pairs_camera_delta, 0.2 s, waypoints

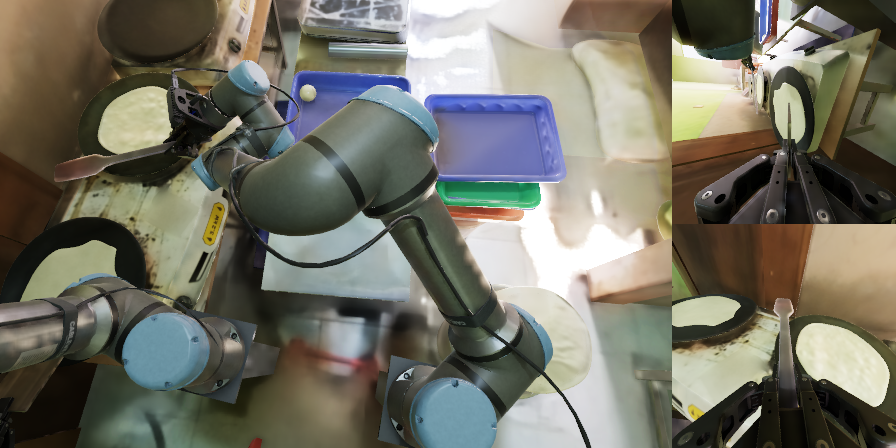R -412 -190 901, -80 34 50, -24 -93 27, 24. L -611 337 674, -7 -68 73, 8 72 69, 6. Camera 965, -2 -36 -93

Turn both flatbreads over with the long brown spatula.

R: position x=+55 y=-120 z=+63 rotation rx=-2.4 ry=+3.7 rz=+11.0 grip=-23 | L: position x=+0 y=+0 z=+0 grip=-6
